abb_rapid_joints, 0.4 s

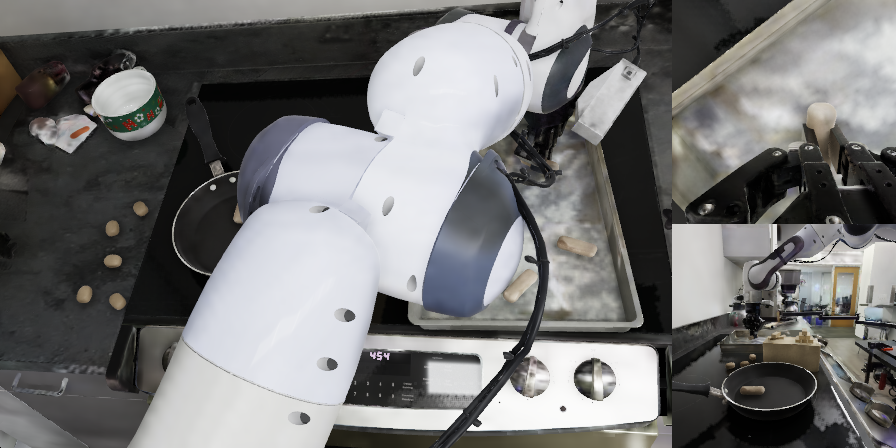R joints -24 63 3 -64 -3 128 -82, 712 -285 29, 1 0 -100, -87 50 -1, 15. Camera -4 -208 872, 56 22 -80, 14 -98 -17
MoveAbsJ [-24.0,63.2,3.4,-63.9,-2.8,128.2,-81.9], vmax, fine, tool0;
g_MoveTo 15.4;

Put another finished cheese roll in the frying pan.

MoveAbsJ [-18.1,43.4,3.6,-89.4,-2.7,133.3,-68.8], vmax, fine, tool0;
g_MoveTo 0.3;
